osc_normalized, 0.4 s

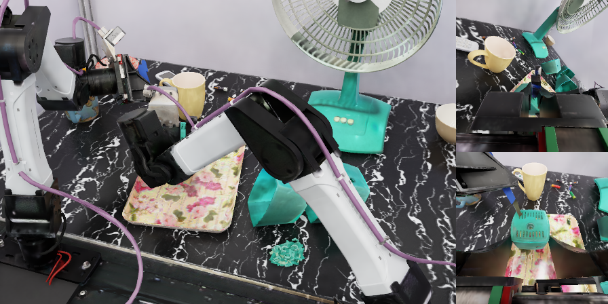R 313 191 72, 94 22 -25, 23 -97 0, 83. L 394 250 141, 64 -76 -10, -59 -57 57, 11. Camera -475 -183 714, 76 23 -61, 30 -95 0

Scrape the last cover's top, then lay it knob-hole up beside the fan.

[0.000, 0.000, 0.000, 0.000, 0.000, 0.000, 0.03, -0.061, 0.011, -0.005, 0.004, 0.006, 0.005, 1.00]
